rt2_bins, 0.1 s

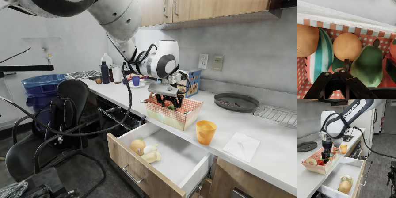R 718 84 254, 17 8 -98, -26 97 3, 63. Camera 163 -341 587, 64 68 -36, 72 -69 -2

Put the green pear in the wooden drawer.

0 128 128 128 128 128 128 75
